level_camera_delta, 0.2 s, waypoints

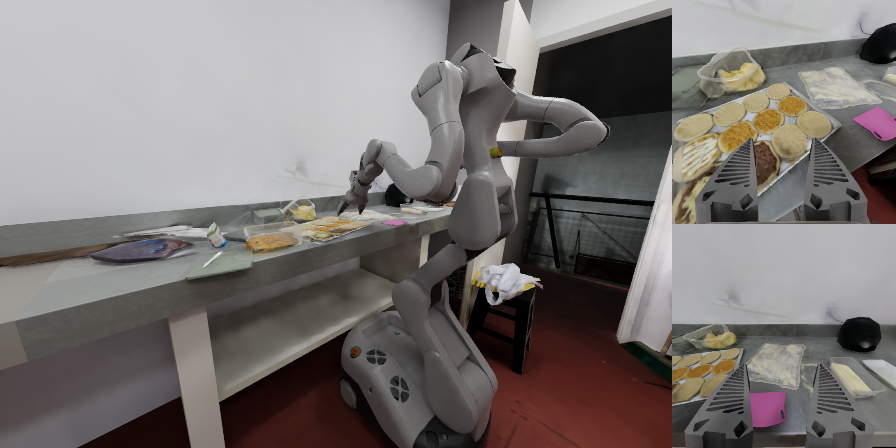R 429 61 1330, -59 36 72, 77 0 63, 119. L 64 202 1137, -20 67 71, 96 -1 28, 101. Camera 300, 0 22 98, 100 0 0

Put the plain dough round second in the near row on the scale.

L497538539491517500502
